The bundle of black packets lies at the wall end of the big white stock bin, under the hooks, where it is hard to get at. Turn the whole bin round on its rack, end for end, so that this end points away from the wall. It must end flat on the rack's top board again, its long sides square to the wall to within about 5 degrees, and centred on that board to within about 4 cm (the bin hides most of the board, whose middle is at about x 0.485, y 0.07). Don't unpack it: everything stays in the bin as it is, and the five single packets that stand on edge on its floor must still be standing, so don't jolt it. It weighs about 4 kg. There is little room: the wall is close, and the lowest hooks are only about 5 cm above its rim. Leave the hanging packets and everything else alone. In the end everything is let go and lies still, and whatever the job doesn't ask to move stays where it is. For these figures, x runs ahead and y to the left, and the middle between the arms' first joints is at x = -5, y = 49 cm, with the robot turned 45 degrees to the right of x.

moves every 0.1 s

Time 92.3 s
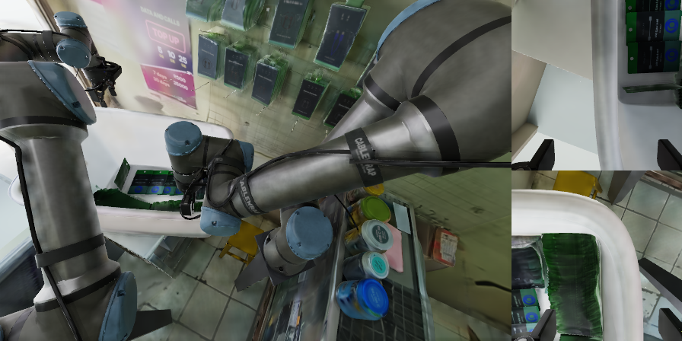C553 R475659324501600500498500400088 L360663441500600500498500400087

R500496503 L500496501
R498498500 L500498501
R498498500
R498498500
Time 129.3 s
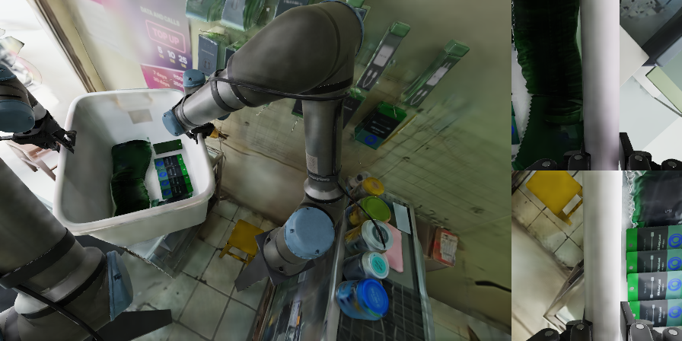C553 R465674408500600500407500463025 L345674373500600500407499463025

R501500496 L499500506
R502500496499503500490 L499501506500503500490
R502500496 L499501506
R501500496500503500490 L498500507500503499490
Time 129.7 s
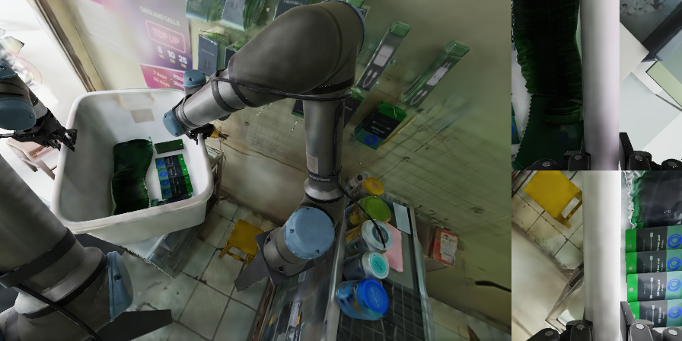C553 R466674407500600500406500466025 L345674375500600500406500466025

R501500496 L498500506
R501500496500502500490 L499500507500503500490
R501500497500502500490 L499500506
R501500496500503500490 L498500506500503500490
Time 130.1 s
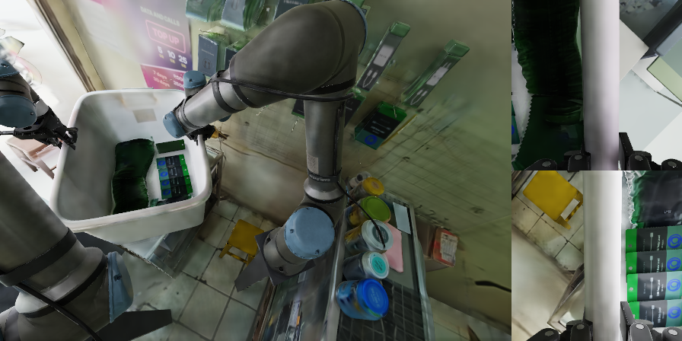C553 R466674406500600500405500469025 L344674378500600500405500469025

R500499496 L498500506
R500500496500502500490 L499500506500503500490
R500500497500502500490 L499500506
R500500497500503500490 L498500507500503500490
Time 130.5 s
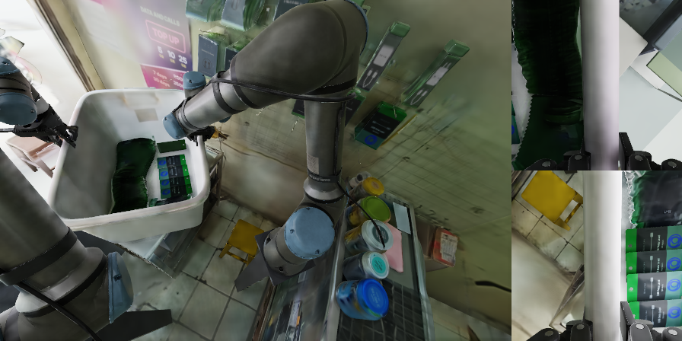C553 R466673404500600500404500471025 L343674380500600500404500471025

R501499496 L499500506
R501500496500503500490 L499500506500503500490
R501500496 L499500506
R500500497500503500490 L498500507500503500490
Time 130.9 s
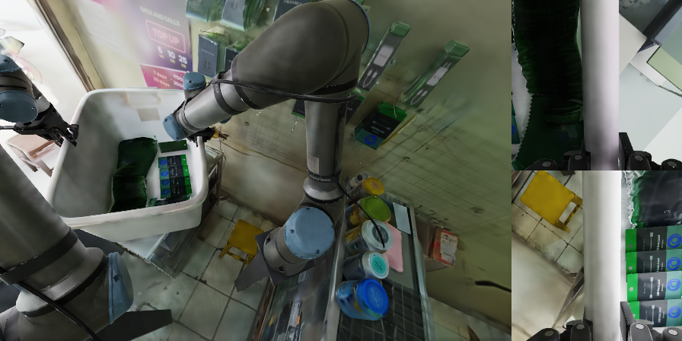C553 R466673403500600500403500474025 L343674383500600500403500474025

R500500497 L499500506
R501500496500503500490 L499500506500503500490
R501500496 L499500506
R500500496500503500490 L499500507500503500490
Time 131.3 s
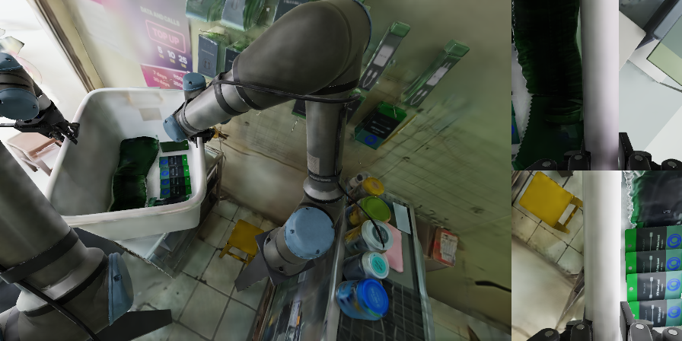C553 R467673402500600500403500477025 L342674385500600500403500477025

R500500497 L499500506
R500500496500502500490 L499500506500503500490
R501500497500502500490 L500500506
R500500497 L499500505
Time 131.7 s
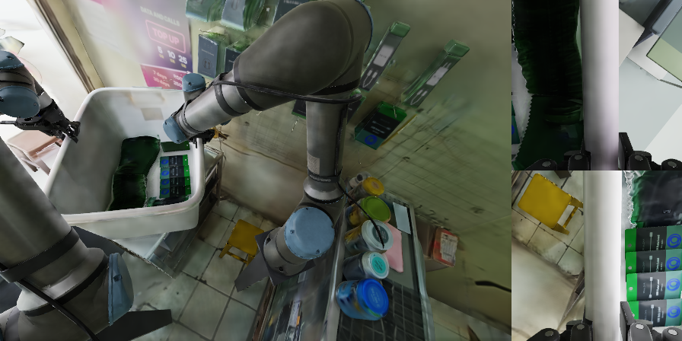C553 R467673400500600500402500480025 L342674387500600500402500480025

R500500498 L500500504500501500490
R500500497500502500490 L499500503500502500490
R500500497 L500500504
R500500498 L500500503
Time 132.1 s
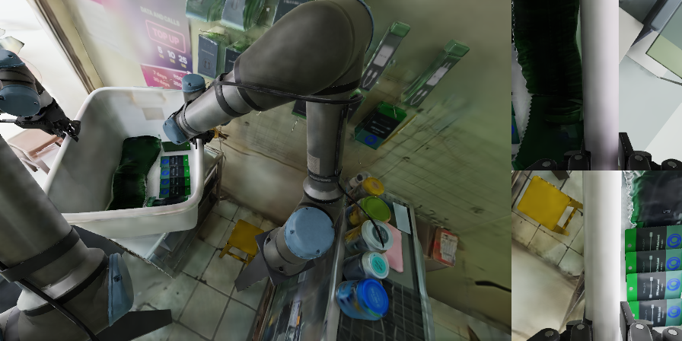C553 R467673400500600500402500482025 L342673388500600500402500482025

R500500499 L500500502
L500500502499501500490
R500500498500501500490 L500500503
R500500498 L500500503
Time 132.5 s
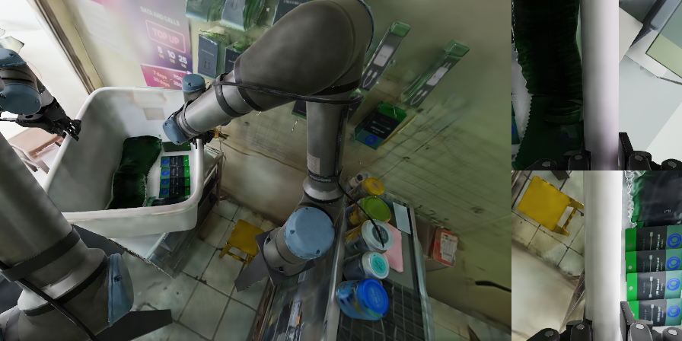C553 R467673399500600500402500482025 L342673389500600500402500483025

L500500502500501500490
R500500499500501500490 L500500502
L500500502
R500500498 L500500503500501500490
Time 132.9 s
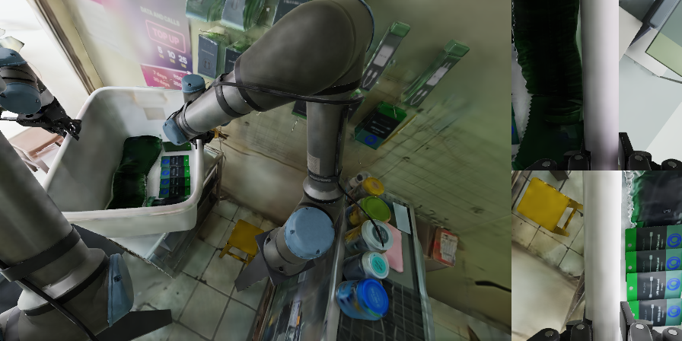C553 R467673399500600500401500483025 L342673390500600500401499483025

R500500498500501500490 L500500503
R500500498 L500500503500502500490
R500500498500502500490 L500500503
L500500503
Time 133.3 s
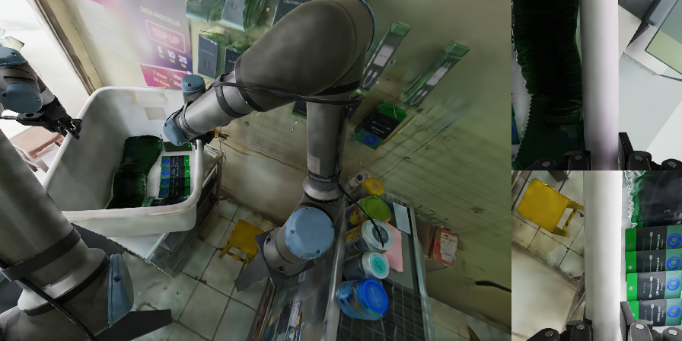C553 R467673398500600500401500485025 L341673391499600500401499485025

R500500498 L500500503
hold
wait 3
L500500501500501499490
R500500499500501500490 L500500502
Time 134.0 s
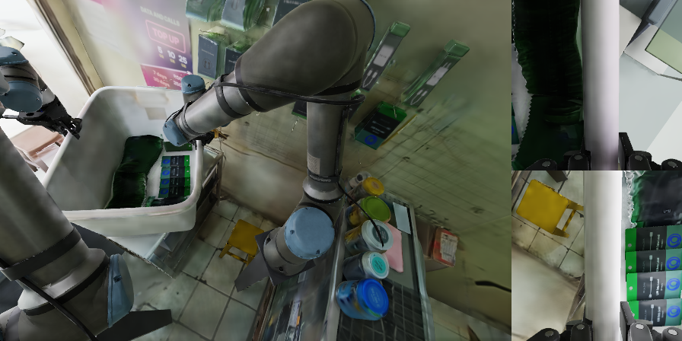C553 R467673398500600500401500485025 L341673392500600500401500486025

R500500498 L500500503500502500490
R500500497500502500490 L500500504
R500500497500502500490 L499500505500502500490
R499499497500503500490 L499500507500502500490
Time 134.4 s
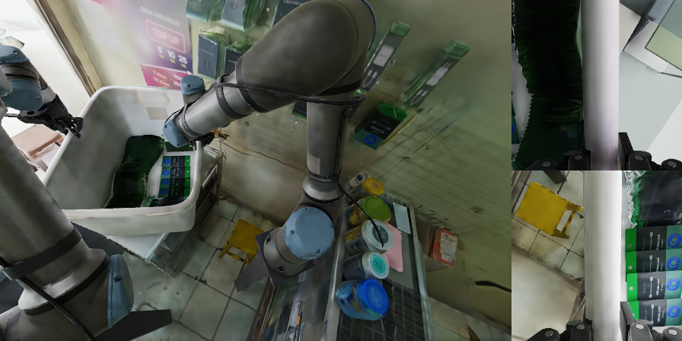C553 R467673397500600500401500488025 L341673394500600500401500488025

R500499497 L499500506500503500490
R500500497500503500490 L500500506
R500500497 L500500506500503500490
R499500497500503500490 L499500507
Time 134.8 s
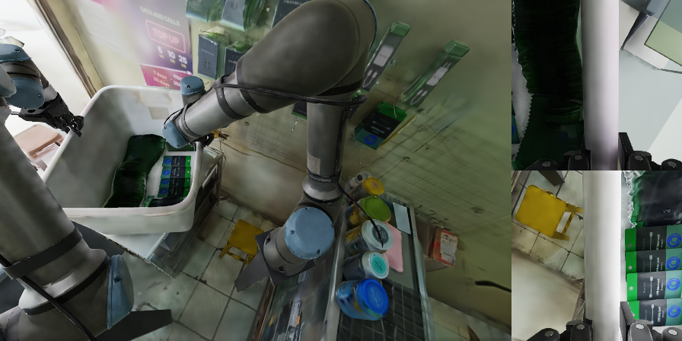C553 R466673396500600500400500491025 L341673396500600500400500491025

R499500496 L500500506500503500490
R500500496500503500490 L500500506
R500500496 L500500506500503500490
R499499497500503500490 L500500507
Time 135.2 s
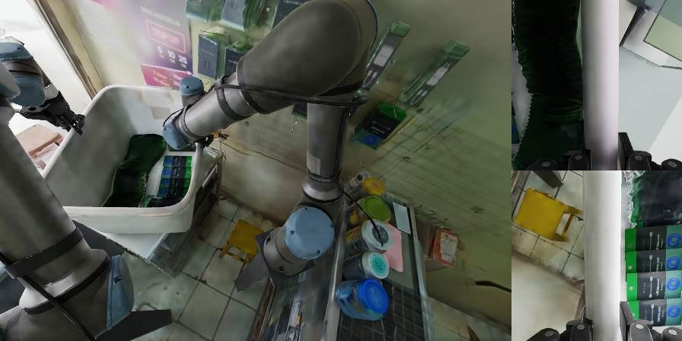C553 R466673394500600500400500494025 L341673398500600500400500493025

R499500497 L500500506500503500490
R500500497500503500490 L500500506
R500500497 L501500506500503500490
R500500497500503500490 L500500507500503500490
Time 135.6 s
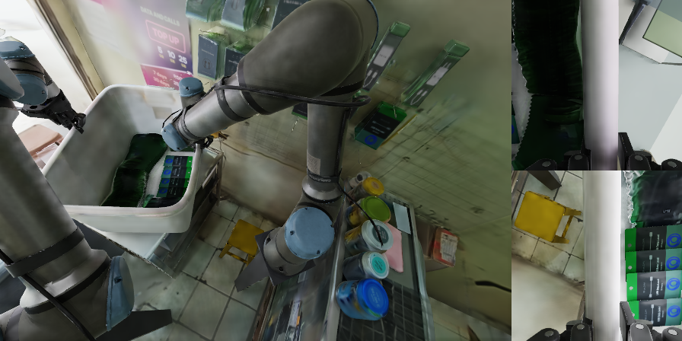C553 R466673393500600500400500497025 L341673401500600500400500496025

R499500497 L500500507500503500490
R499500496500503500490 L500500506500503499490
R500500496 L501500506
R499500496500503500490 L501500506500502500490
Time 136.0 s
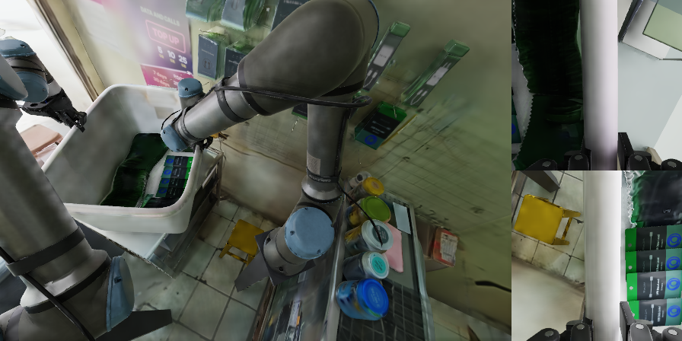C553 R466673392500600500400500500025 L341673403500600500400500500025

R499500497 L500500506500502500490
R499500497500503500490 L500500506500503500490
R499499497 L501500507
R499500497500503500490 L501500507500503500490
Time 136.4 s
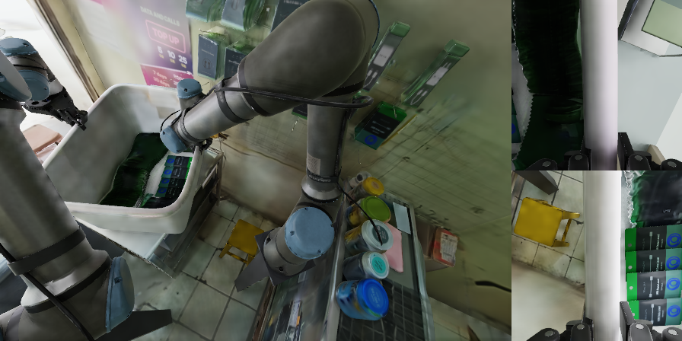C553 R465673391500600500400500502025 L341673406500600500400500502025

R499499497 L501500506
R499500496499503500490 L501500506499503500490
R499500497 L501500506
R499500496500503500490 L501500507500503500490
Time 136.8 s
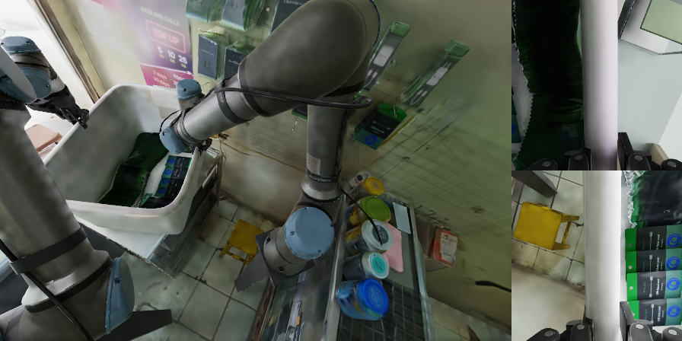C553 R465673389500600500400500505025 L341673408500600500400500505025

R499500497 L500500506
R499500497500503500490 L501499506500503500490
L500499504
R499500498 L501500503
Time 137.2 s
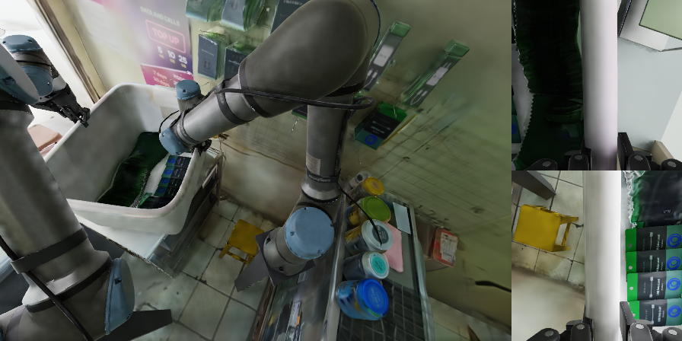C553 R465673388500600500400500508025 L341672410500600500400500508025

R499499499500501500490 L500501503500501500490
R498499498 L500500504
L500500503
R499500499500501500490 L501500502500502500490
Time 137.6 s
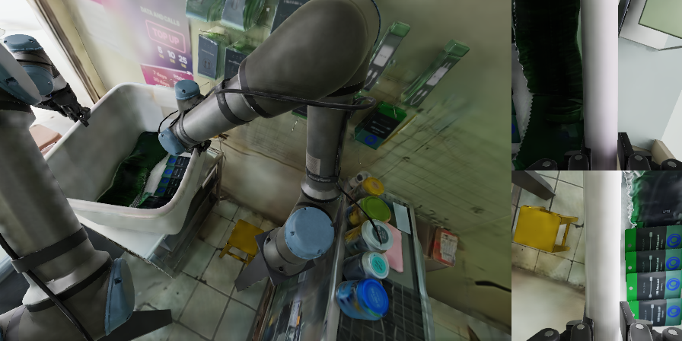C553 R464672388500600500400500509025 L341673411500600500400500509025

R500500499 L501500503
R500500498500502500490 L501500503
L501500503
R499500499
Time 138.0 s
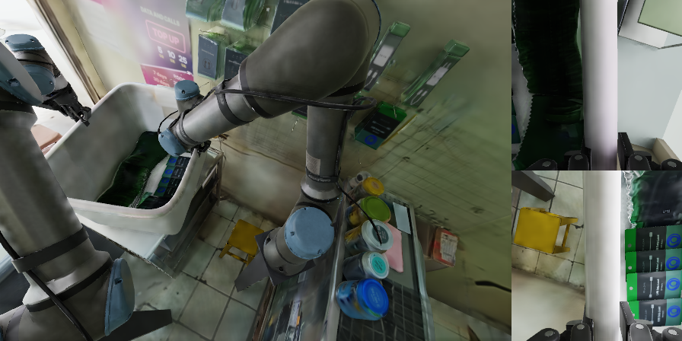C553 R464672387500600500401500511025 L341673412500600500401500510025

R499500499 L501500502500501500490
R499500499500501500490 L501500502
R499500498 L501500503
L501500503500502500490
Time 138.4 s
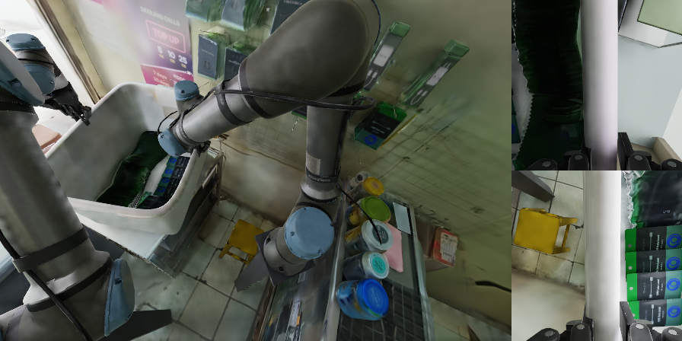C553 R464672387500600500401500512025 L342672413500600500401500511025

R499500499500501500490 L501500502
R499500499 L501500502
R500500499500502500490 L501500502
R500500499 L501500503
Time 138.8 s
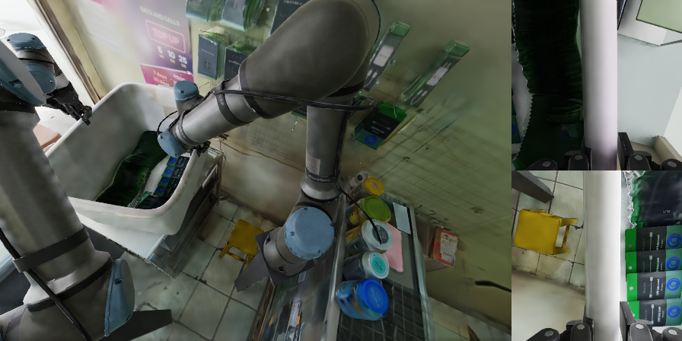C553 R464672386500600500401500513025 L342672414500600500401500513025

L501500502
hold
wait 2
R499500499 L501500500500501500490
R499500498 L501500501
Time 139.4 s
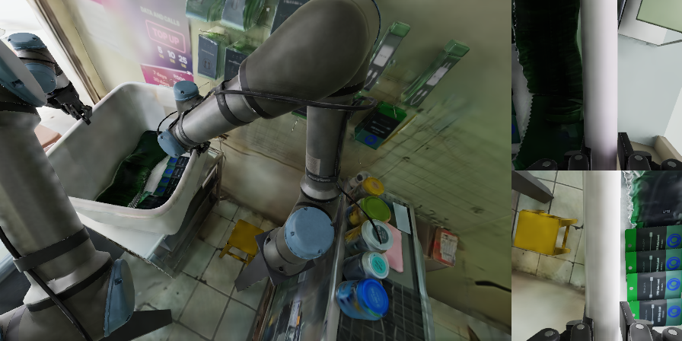C553 R464672386500600500401500513025 L342672414500600500401500513025

R499500498500502500490 L501500503500502500490
R499500498 L501500505
R498499498500503500490 L501500507500503500490
R498499497 L502500506
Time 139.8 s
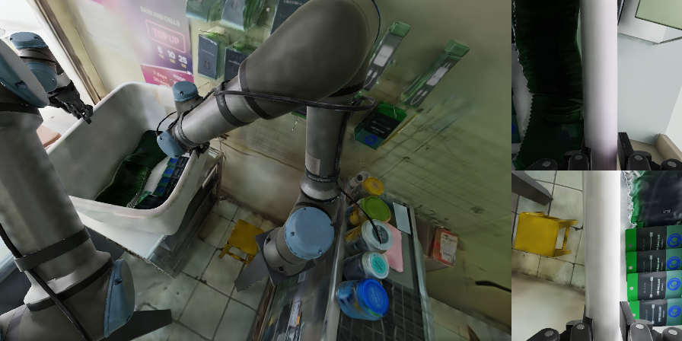C553 R463672385500600500401500516025 L342672416500600500401500515025

R498499497500503500490 L502500507500503500490
R498500497 L502500506
R498500497500503500490 L502500507500503500490
R498500497 L502500506
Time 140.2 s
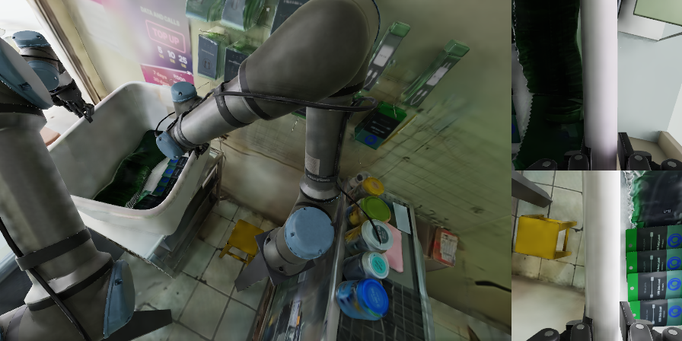C553 R463672384500600500402501519025 L342672418500600500402500518025

R498499497500503501490 L502500507500503500490
R498499497 L502501506499503500490
R498499497500503501490 L502500507500503500490
R498500497 L501500506500503500490
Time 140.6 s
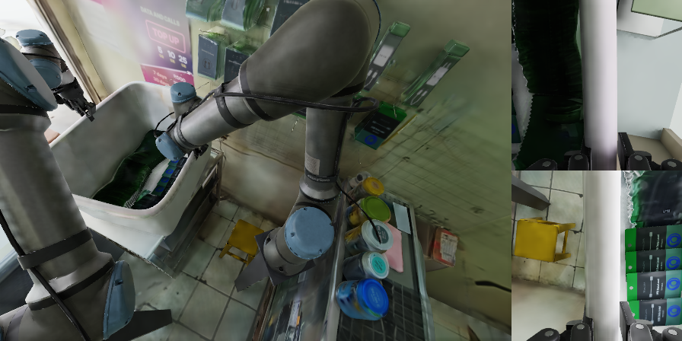C553 R462672383500600499402500522025 L343672421500600500402500521025

R498500497501503500490 L502500507
R498500497 L502500507500503500490
R498499498500503500490 L502500507
R500500500500500500490 L500500500500500500490
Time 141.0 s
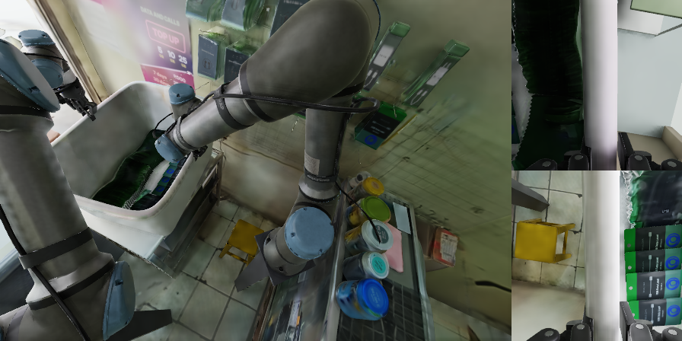C553 R462672382500600500403500524025 L343672423500600500403500523025

L500500500
L498502491
R502500505 L497499490
R502500505 L496498486
